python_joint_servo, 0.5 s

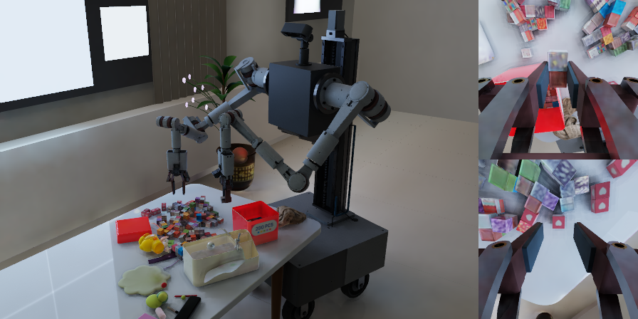R joints 146 -74 -126 -78 43 117 -20, 498 -239 72, 0 0 -100, 80 -60 0, 37. L joints -126 -99 144 -99 -30 125 -53, 452 90 155, -1 0 -100, -26 -97 0, 20. Camera 1330 1483 915, -52 -78 -34, -83 56 0
right.servo_j([2.542, -1.296, -2.191, -1.363, 0.743, 2.048, -0.350])
right.gripper.move(0.037)
left.servo_j([-2.206, -1.726, 2.517, -1.728, -0.525, 2.175, -0.933])
left.gripper.move(0.020)

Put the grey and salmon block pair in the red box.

right.gripper.move(0.038)
left.servo_j([-1.966, -1.630, 2.542, -2.180, -0.447, 2.403, -1.183])
left.gripper.move(0.016)
